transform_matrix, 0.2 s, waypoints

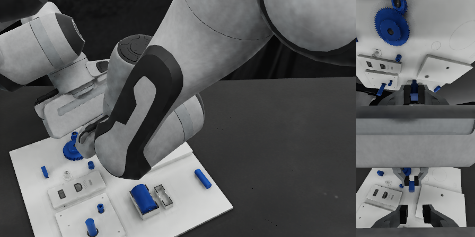R 433 114 118, 27 21 -94, 61 -79 0, 24. L 473 154 97, -48 -38 -79, 62 -79 0, 11. Camera -123 48 706, 71 -7 -70, -10 -99 0
right matrix: 0.742 0.615 0.269 0.433 0.579 -0.789 0.208 0.114 0.339 0.001 -0.941 0.118; gripper: 0.024
left matrix: 0.625 0.616 -0.481 0.473 0.487 -0.788 -0.376 0.154 -0.610 0.001 -0.792 0.097; gripper: 0.011

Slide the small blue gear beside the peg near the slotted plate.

right matrix: 0.793 0.571 0.212 0.429 0.551 -0.821 0.150 0.064 0.260 -0.002 -0.966 0.106
left matrix: 0.638 0.592 -0.492 0.463 0.469 -0.806 -0.361 0.162 -0.610 -0.001 -0.792 0.093; gripper: 0.006
